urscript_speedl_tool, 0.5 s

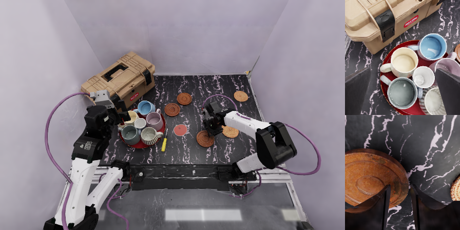R 219 828 352, -9 98 19, 93 2 36, 30. L -282 565 360, -15 36 92, 98 -5 18, 92. Camera 852, -2 86 51, 100 3 0

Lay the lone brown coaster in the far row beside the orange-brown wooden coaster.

speedl(in_tool([0.000, 0.001, 0.000, -0.01, 0.00, 0.00]), a=5) # right
rq_move(249) # right
speedl(in_tool([0.000, 0.000, 0.000, 0.00, 0.00, 0.00]), a=5) # left
rq_move(0) # left
